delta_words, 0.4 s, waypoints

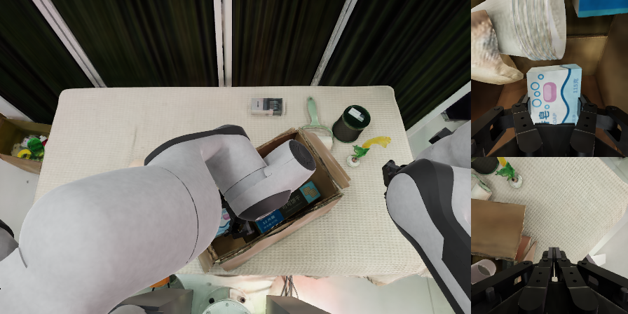R 343 616 151, 0 100 -1, 64 0 -77, 1. L -32 771 119, -48 84 -24, 45 0 -90, 52. Camera 869, 0 93 36, 100 0 0

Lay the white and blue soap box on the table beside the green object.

R right 0 close 1 L right 15 up 82 away 10 tipnear 1 close 40
